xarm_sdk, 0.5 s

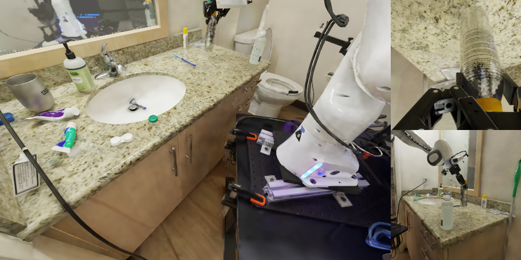R 370 -632 186, 26 -44 -86, 87 49 1, 51. Camera 301 341 369, 9 -69 -71, -99 -17 4
arm.set_servo_cartesian([370.3, -631.9, 186.1, 179.1, 30.8, 119.2])
arm.set_gripper_position(489)

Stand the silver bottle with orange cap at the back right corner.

arm.set_servo_cartesian([364.1, -722.5, 193.2, 180.4, 30.0, 116.6])
arm.set_gripper_position(101)
